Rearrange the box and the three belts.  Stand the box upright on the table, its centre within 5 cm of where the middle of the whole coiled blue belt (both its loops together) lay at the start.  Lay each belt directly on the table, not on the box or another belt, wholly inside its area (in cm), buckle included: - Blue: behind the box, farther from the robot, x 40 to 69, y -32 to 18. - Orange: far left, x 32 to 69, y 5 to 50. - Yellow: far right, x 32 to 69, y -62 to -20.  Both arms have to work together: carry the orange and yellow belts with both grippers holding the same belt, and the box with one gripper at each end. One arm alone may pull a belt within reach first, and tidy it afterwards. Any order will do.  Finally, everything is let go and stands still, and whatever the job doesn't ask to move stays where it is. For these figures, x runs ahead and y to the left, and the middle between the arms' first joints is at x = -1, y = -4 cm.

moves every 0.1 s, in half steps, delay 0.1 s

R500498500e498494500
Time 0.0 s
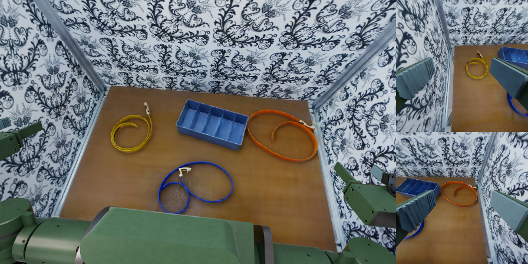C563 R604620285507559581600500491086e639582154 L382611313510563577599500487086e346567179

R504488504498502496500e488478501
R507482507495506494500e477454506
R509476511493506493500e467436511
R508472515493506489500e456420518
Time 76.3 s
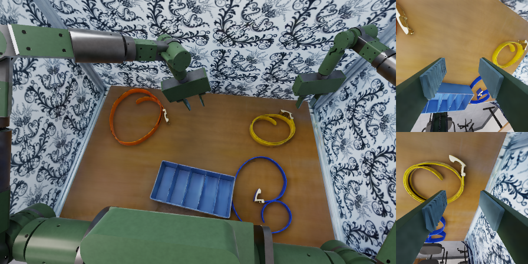C563 R615666365508599488599493507051e638579298 L499655358527596501595473515051e417549315

hold
hold
L456504506503500508500e487488491
L349510515509500529500e455464472
L234506514511500549500e420440448
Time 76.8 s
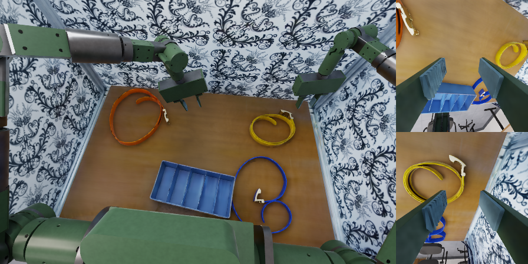C563 R615666365508599488599493507051e638579298 L485657358517598503597482515051e411546312

L180494496508498556500e403434431
L208486471503494548500e409442431
L308486467499494530500e437464450
L426490483499498512500e474486478
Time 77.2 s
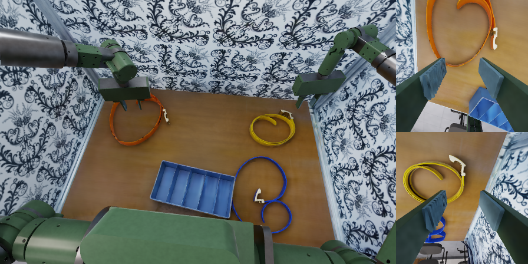C563 R615666365508599488599493507051e638579298 L427656354483598505597516517051e397536302

L488498497
hold
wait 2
R496502500500496500500e500500500
R489508495500490498500e498498500
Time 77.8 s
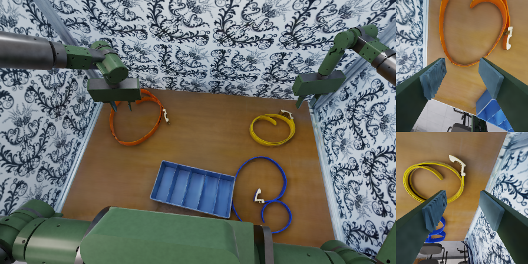C563 R615667365508599488599493508051e638579298 L426655354482598505597517517051e395535300

R481514490502482496500e498492498
R472520483503472494500e497488494
R465526475505464491500e497484494
R456530466505458491500e495482492
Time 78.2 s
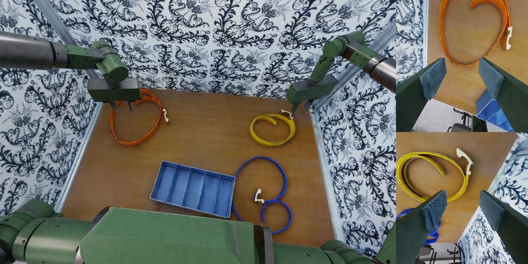C563 R610672361514599492595488527051e638577297 L426655354482598505597517517051e395535300

R449536455503450494500e495480492
R446540445503444494500e493478491
R443540431503442494500e493476491
R442540417502438496500e493476491
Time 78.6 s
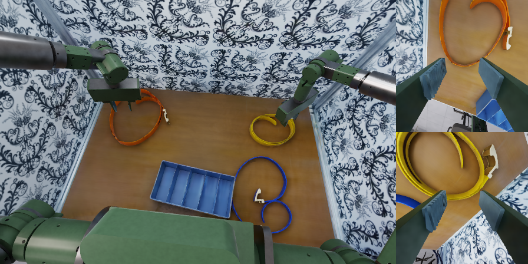C563 R598680349520598502576483562051e637573296 L426655354482598505597517517051e395535300

R442542403498436498500e493476489
R443540389496434500500e491474489
R448538377496434502500e493474487
R454532366494436505500e493476487
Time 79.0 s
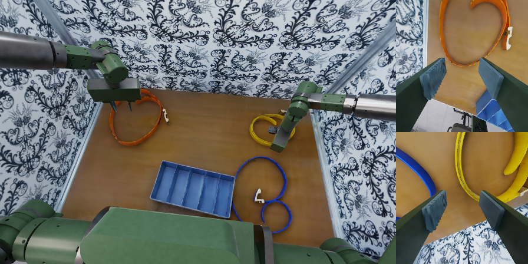C563 R586689326517598509538485591051e635568294 L426655354482598505597517517051e395535300

R462526359491440507500e493476487
R470520356489444507500e493478487
R478514359489450509500e493480489
R485508367487456509500e495482488
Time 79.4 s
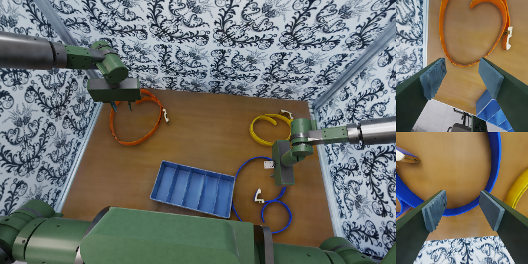C563 R578694295507600507497494600051e634563291 L426655354482598505597517517051e395535300

R492502380489462507500e495486490
R496500402491470507500e495488492
R499498428492478505500e497490494
R502498460496488502500e498494496
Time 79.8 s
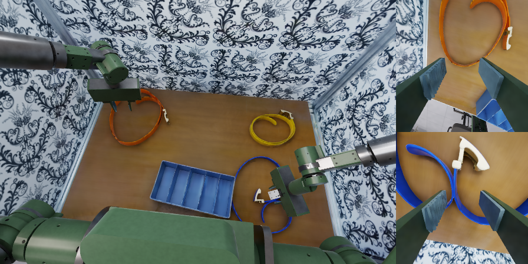C563 R577694274501600500475500597051e633561290 L426655354482598505597517517051e395535300

R501500486e500498498
hold
hold
hold
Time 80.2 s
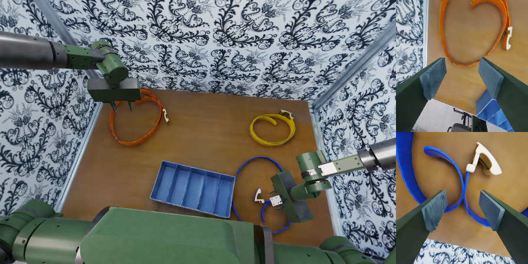C563 R577693272500600500473500596051e632561290 L426655354482598505597517517051e395535300

hold
R500512500498500500490
R500524500498500500490
R500528498500500500495
R500528498
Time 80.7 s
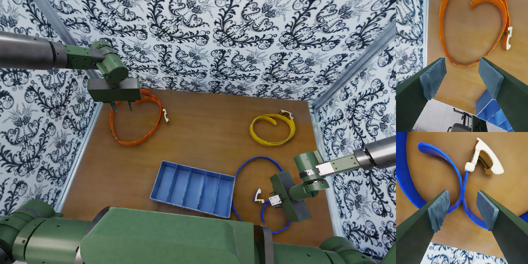C563 R577697273500600500473500596042e631563293 L426655354482598505597517517051e395535300

R500518498
R500518498
R500524500
R500528498
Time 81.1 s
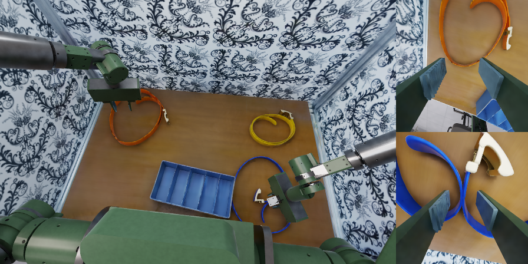C563 R577701273500600500472500596041e630569298 L426655354482598505597517517051e395535300

R500530498
R500520498
R500506500498498500460e492500505
R500500500498500500460e494492499
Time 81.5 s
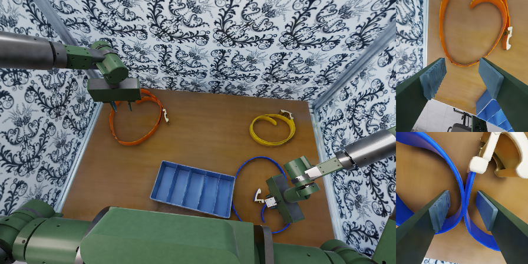C563 R577706272500600499472501596025e629574302 L426655354482598505597517517051e395535300

R500500500500500500476
R502500500500500500494
R502500500500500500495
R500500500500500500495
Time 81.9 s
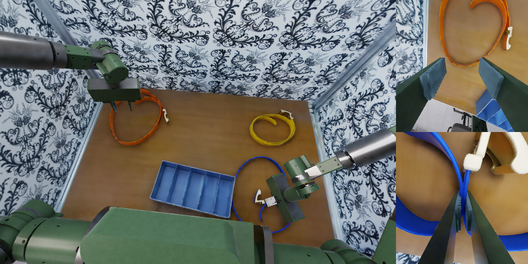C563 R577705273500600499472501596006e628572301 L426655354482598505597517517051e395535300

R500500500500500500495
R479472534500484500495
R458444566500468500495
R452434583502466500495
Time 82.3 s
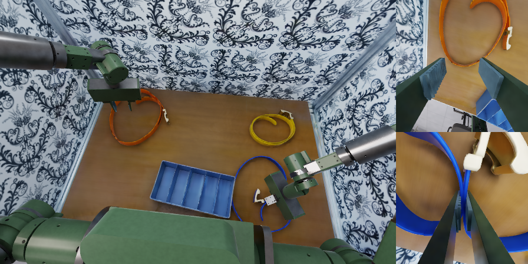C563 R574700278500600498460502592006e626566299 L426655354482598505597517517051e395535300

R452434581502466500495
R452434579502466500495
R452434579500466502495
R452434579500466502495
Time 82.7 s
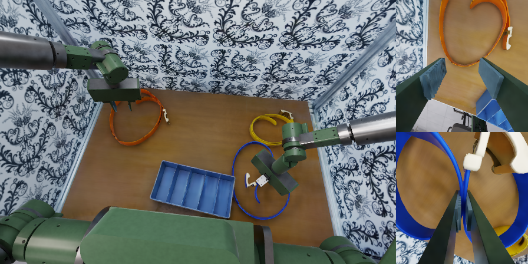C563 R563687296500600499436501577006e624558293 L426655354482598505597517517051e395535300

R451434577500466500495
R451436577500464500495
R449436577500464500495
R449436577500466500495
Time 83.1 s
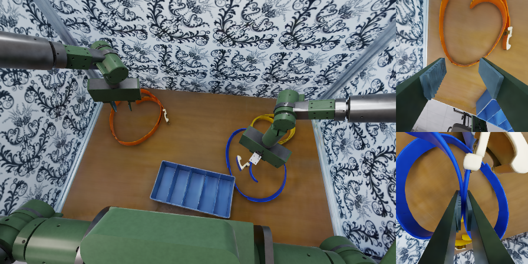C563 R553672313501600500417501556006e622559295 L426655354482598505597517517051e395535300

R451436577500466500495
R451436577500464500495
R449436577500464500495
R449436575500464500495
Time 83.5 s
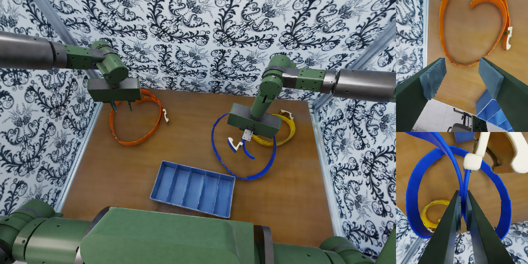C563 R543658330501600500405501531006e615561300 L426655354482598505597517517051e395535300

R451436575500464500495
R451436577498464500495
R449438577498464502495
R449438575500464502495
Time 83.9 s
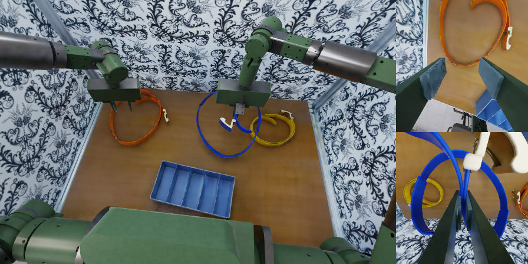C563 R533645347500600500400500504006e603563305 L426655354482598505597517517051e395535300

R449436575500464500495
R470464543500480500495
R491494509
hold
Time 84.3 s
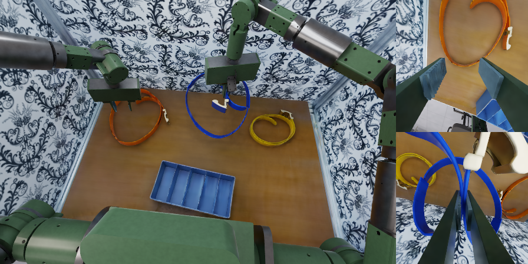C563 R526637356500600500401500487006e593565309 L426655354482598505597517517051e395535300

hold
hold
hold
hold
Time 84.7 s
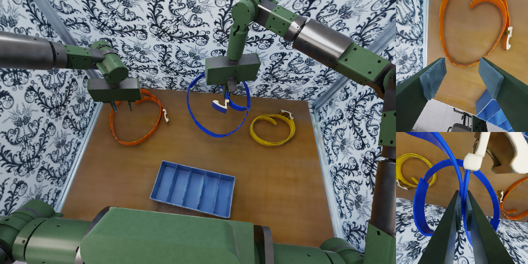C563 R526637356500600500401500487006e593565309 L426655354482598505597517517051e395535300

hold
hold
R495530515498502500495e489514509
R489608549494504503495e469552533
R484698580492504503495e449598555
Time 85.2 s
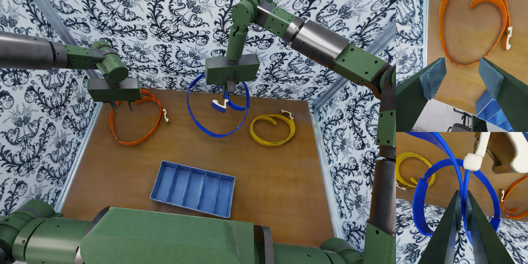C563 R525646361499600498401499489006e590572312 L426655354482598505597517517051e395535300

R489754588e434630563
R492762577502500498495e431638551
R494722557506496495495e437622534
R495640529504494498495e458582518
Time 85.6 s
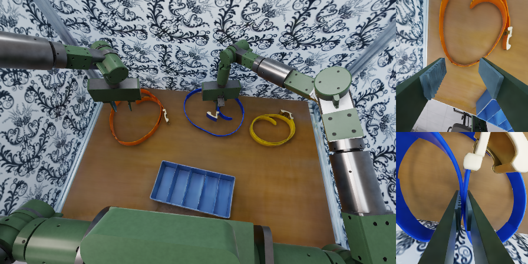C563 R524698378500600498401500489006e579593321 L426655354482598505597517517051e395535300

R497554508e484532506
R500512500
hold
hold
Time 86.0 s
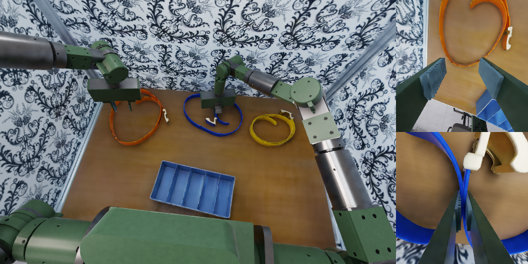C563 R523705379500600499401500488006e575601323 L426655354482598505597517517051e395535300

hold
R498500500500500500525
R498500500500500500525
R500500500500500500514
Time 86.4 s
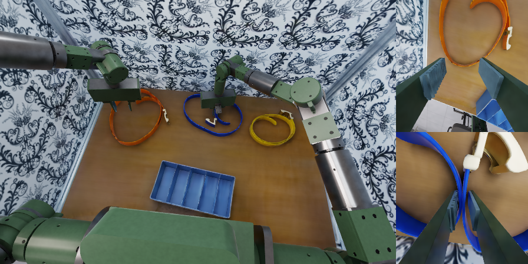C563 R523705379500600499401500488030e575601323 L426655354482598505597517517051e395535300

hold
hold
hold
R500452500500500500520
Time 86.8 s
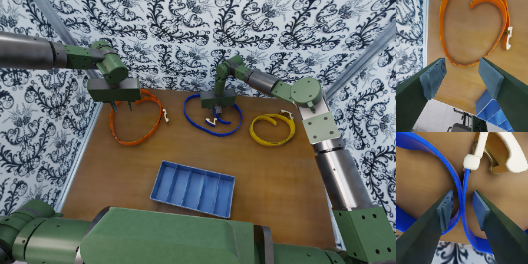C563 R523705379500600499401500488030e576598323 L426655354482598505597517517051e395535300

R500406500500500500520
R500388504502500500506
R500388502
R500388502
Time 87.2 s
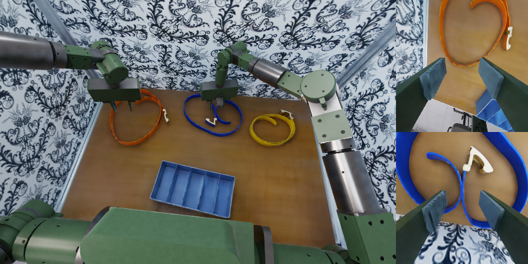C563 R523684379500600499401500488050e576589320 L426655354482598505597517517051e395535300

R500388502
R500436502
R500482502e504502502
Re504510504
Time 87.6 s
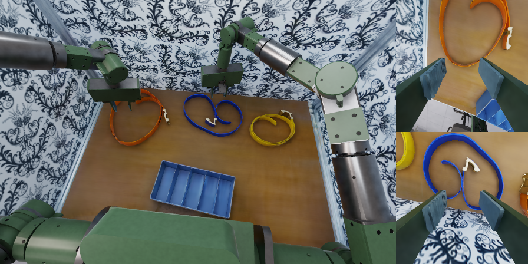C563 R523668380500600501401500487050e576581317 L426655354482598505597517517051e395535300

hold
hold
hold
hold
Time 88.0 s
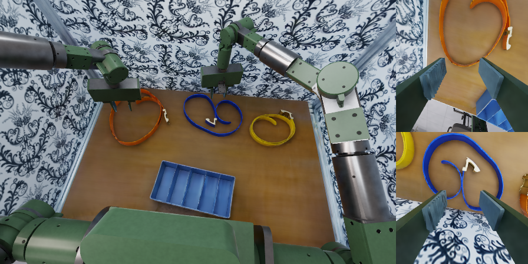C563 R523668380500600500401500487050e576582318 L426655354482598505597517517051e395535300

hold
hold
hold
hold
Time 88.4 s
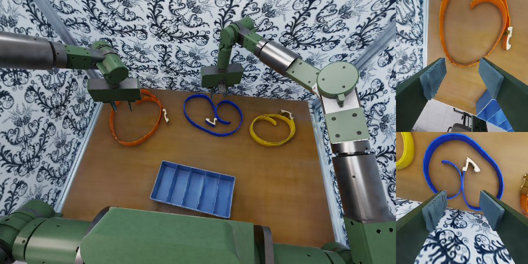C563 R523668380500600500401500487050e576582318 L426655354482598505597517517051e395535300

hold
hold
hold
hold
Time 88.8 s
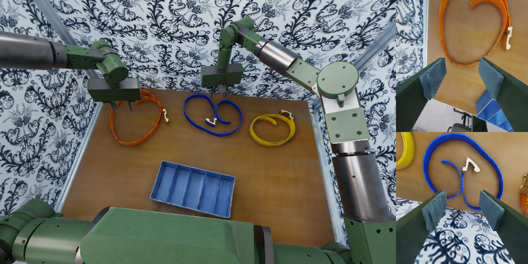C563 R523668380500600500401500487050e576582318 L426655354482598505597517517051e395535300

hold
hold
hold
hold
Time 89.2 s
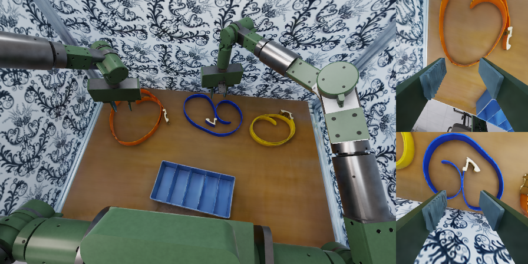C563 R523668380500600500401500487050e576582318 L426655354482598505597517517051e395535300

done
